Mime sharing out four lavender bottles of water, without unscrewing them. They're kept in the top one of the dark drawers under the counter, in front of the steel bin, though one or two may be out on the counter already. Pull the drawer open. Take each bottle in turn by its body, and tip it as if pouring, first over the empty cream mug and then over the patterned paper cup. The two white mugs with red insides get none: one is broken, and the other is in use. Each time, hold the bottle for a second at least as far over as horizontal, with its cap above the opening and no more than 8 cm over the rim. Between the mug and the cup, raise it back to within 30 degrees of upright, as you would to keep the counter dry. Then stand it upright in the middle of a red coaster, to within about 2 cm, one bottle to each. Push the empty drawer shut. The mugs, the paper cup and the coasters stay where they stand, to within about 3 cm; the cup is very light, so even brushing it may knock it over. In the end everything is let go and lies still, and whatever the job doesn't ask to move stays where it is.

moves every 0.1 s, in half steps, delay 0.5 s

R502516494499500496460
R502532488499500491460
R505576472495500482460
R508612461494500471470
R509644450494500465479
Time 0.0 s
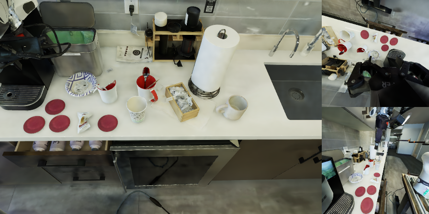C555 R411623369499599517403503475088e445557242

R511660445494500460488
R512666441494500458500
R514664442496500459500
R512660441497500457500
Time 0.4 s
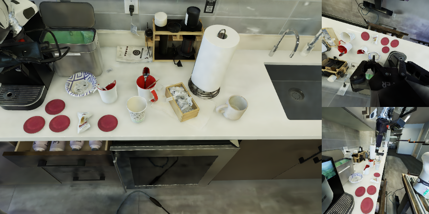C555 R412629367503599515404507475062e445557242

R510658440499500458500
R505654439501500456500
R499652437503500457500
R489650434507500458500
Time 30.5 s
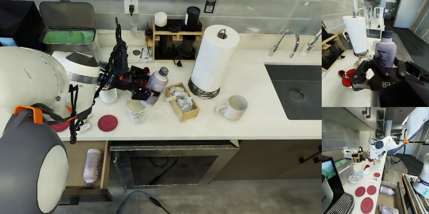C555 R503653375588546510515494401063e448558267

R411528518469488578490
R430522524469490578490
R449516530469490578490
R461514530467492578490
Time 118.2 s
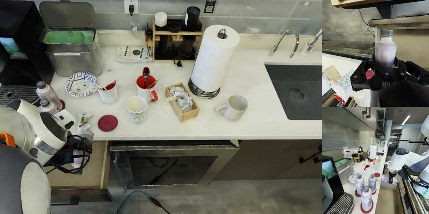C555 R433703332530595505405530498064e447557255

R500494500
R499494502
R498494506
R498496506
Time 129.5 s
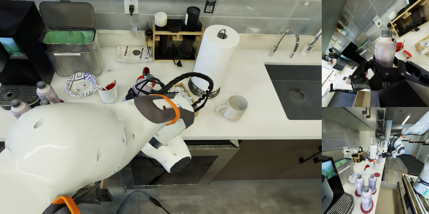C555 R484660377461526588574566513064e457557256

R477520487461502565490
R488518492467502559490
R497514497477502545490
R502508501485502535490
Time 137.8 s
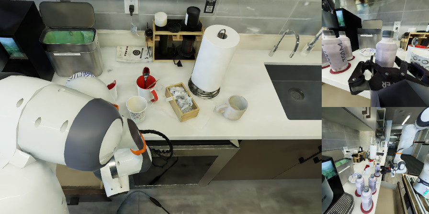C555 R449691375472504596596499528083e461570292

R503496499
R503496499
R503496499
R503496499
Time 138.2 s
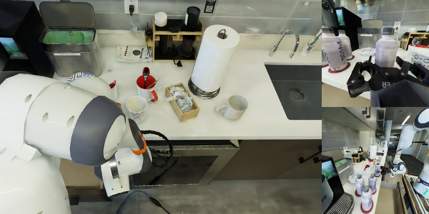C555 R449692376472504596596499528088e462571294

R503496499
R503496499
R503496499
R503496499
R501496498
R501496498
R501496498
hold
hold
R499500496
R497502495
R497502495
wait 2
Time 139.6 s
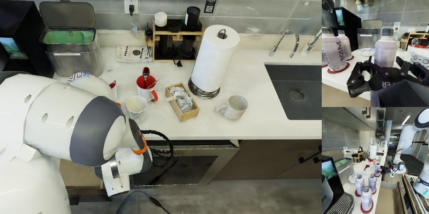C555 R449692376473503596596498527088e462571294

hold
hold
hold
R503498490
R506496481
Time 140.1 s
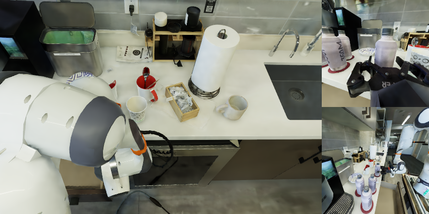C555 R449692376473504596596498527088e462571294

R514490456
R521484433
R518484416501492503500
R513484404503486503500
R498498401505468506500
R484512403504454508500
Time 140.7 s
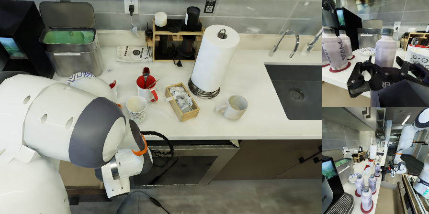C555 R449692374472504596596499528088e462570293

R473532406505438510500
R467552410505428510500
R464568415505422512500
R461580417503418511500
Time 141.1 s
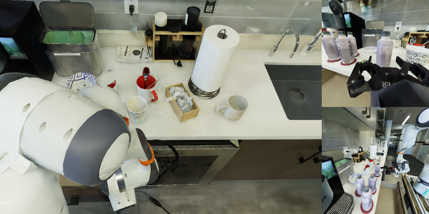C555 R451691364467505594595500533088e465569289

R457582417503416509500
R457580417506416508500
R458574420507416504500e517598587
R455568423509418499500e499582577
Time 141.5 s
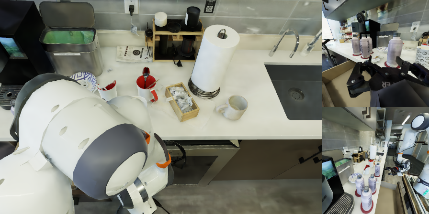C555 R446691347442502581581503558088e472571288

R451562430511420493460
R449558434513420485460
R449556436516422476460
R450550440520424471460
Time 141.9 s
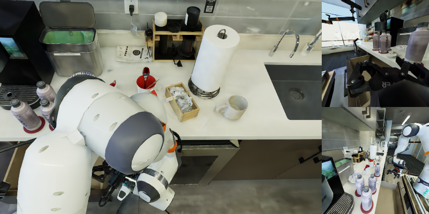C555 R440699332414499551551505586088e479582299

R450542445524428464460
R453532450528430458460
R454520454534432452460
R452512453536434451461
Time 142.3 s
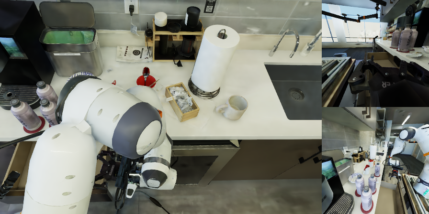C555 R433706318400502509509499600071e476588307

R448506450539436449471
R449502448539438449480
R449502448540438447489
R451500449538440447500
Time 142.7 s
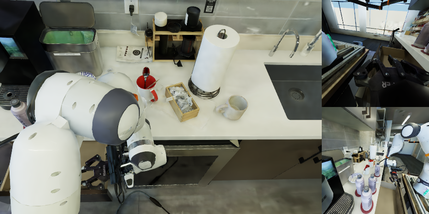C555 R427714309406520473471491595034e464584308

R451500449538440447500
R453500450539440449500
R453502450539440449500
R455504450539440449500
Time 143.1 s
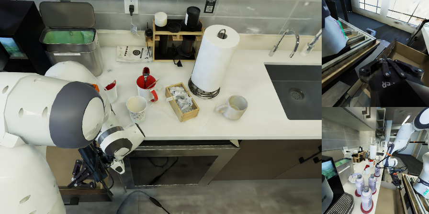C555 R422716303425545453441486580001e452573299

R455504450539442449500
R455504450538442451500
R454506452538442451500
R454506452538442453500
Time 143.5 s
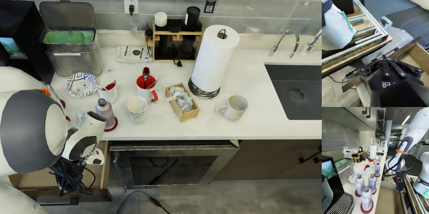C555 R415718295463574444414494550000e442563280

R452508453538440453500
R450510453538440453500
R444514459538444458500
R437518459535450461500
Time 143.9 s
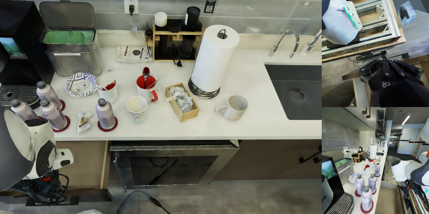C555 R409720288502589454403513520000e437559267

R431524472538460472500
R426532481539466481500
R421540498547476496500
R418546508551484510500
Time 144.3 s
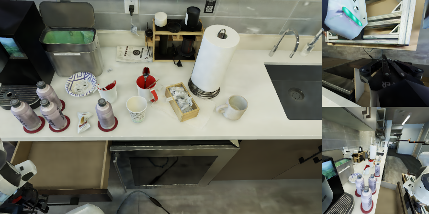C555 R404720282536591481407535494000e432559261

R416552522555492524500
R413556529556496536500
R420556527549498538500
R428556522541500536500
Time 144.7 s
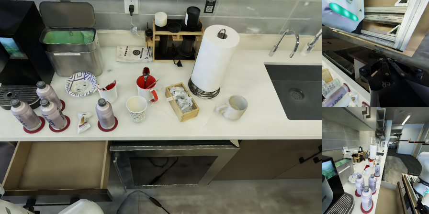C555 R396722280547588512414548484000e423561263

R442548511530500526500
R456538507522502517500
R470528503512502508500
R479522500508500502500
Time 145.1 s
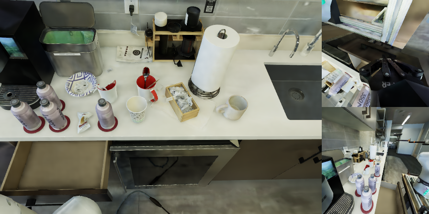C555 R386727285533584542409540492000e414565265

R484516499
R488514498
R489514496
R491514495
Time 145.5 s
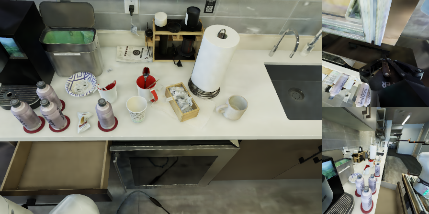C555 R379731288521581555404526497000e407569266

R491514495
R495512496
R499508497
hold
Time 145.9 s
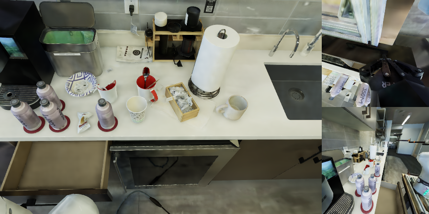C555 R378732289519581556403525498000e406570266

hold
R502496501
R500494500
R500494500
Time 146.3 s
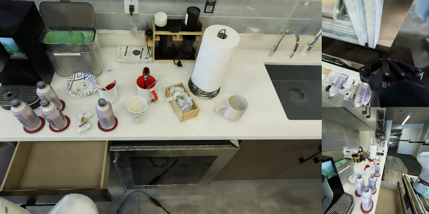C555 R377734288520580557403526497000e403571266

R500494500
R502494501
R502494501
R502494501
R502494501
R502496501
R503496499
R504498499
R505498497
R505500497
R503500497
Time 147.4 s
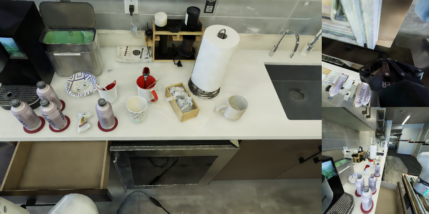C555 R376734288520580557404526497000e403572267

hold
hold
hold
hold
R499500510
